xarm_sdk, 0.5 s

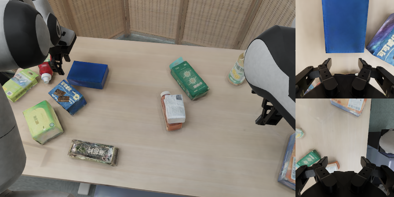R 331 -247 312, 1 1 -100, -100 1 -1, 85. L 606 438 60, 0 -1 -100, -100 3 0, 69. Camera -3 -4 812, 54 7 -84, 12 -99 0
right.set_servo_cartesian([330.5, -247.0, 311.8, -179.3, 0.6, -90.8])
right.set_gripper_position(849)
left.set_servo_cartesian([605.7, 438.1, 60.0, 179.9, -0.3, -91.6])
left.set_gripper_position(688)

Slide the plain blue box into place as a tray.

left.set_servo_cartesian([613.8, 405.4, 29.8, 179.9, -0.1, -96.4])
left.set_gripper_position(680)
